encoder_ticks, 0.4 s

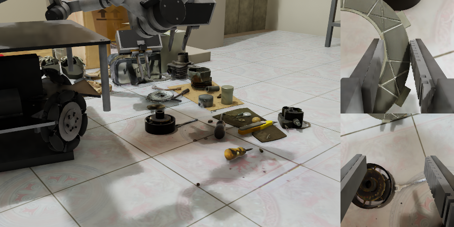R joints 145 -86 -113 -70 51 103 -51, 431 -76 272, 4 50 -87, 100 -9 -1, 40. L joints -109 -85 135 -90 -44 77 51, 383 81 146, -5 -57 -82, -100 9 0, 19. Camera -79 -1089 484, 40 84 -36, 90 -43 0
3698,1064,761,1253,2627,3220,1470,40,810,1080,3580,1021,1550,2927,2623,19

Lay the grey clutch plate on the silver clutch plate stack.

3698,1064,761,1253,2627,3220,1470,40,806,1103,3556,1042,1523,2918,2663,0
